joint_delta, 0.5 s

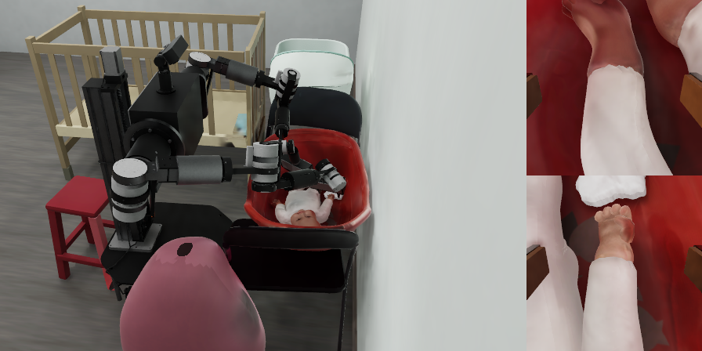R joints -10 112 -24 -26 126 43 -40, 607 113 113, 15 55 -82, 97 -26 1, 74. L joints -164 -91 10 83 115 108 -145, 482 264 78, 14 50 -85, 86 -48 -14, 74. Camera 497 -1497 1291, -9 82 -56, 99 10 0

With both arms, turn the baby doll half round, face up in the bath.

R482507504520502498490476 L508497506493508492504491
